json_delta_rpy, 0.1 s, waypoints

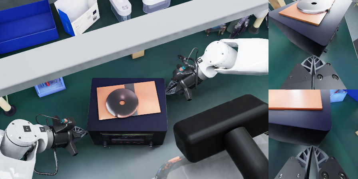R 382 -146 80, 13 63 -77, 98 -21 -1, 0. L 339 201 97, 14 -63 -76, -98 -22 0, 0. Camera -8 152 951, 45 -18 -87, -37 -93 0

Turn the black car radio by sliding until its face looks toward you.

{"right": {"position": {"x": 0.0, "y": 0.0, "z": -6.0}, "rotation": {"roll": -0.3, "pitch": 0.1, "yaw": 0.1}}, "left": {"position": {"x": 0.0, "y": 0.0, "z": -15.0}, "rotation": {"roll": 1.2, "pitch": -0.4, "yaw": 1.2}}}
